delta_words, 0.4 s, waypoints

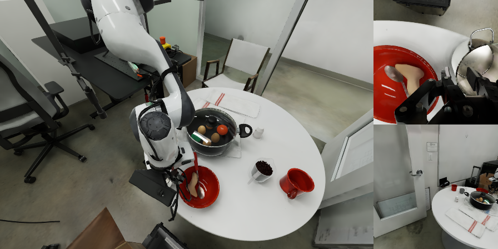R -62 569 218, 0 100 3, -88 -1 47, 30. Camera 631, 1 75 66, 100 -1 0

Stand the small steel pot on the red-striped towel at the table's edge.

R right 4 down 5 near 7 tipnear 2 close 30
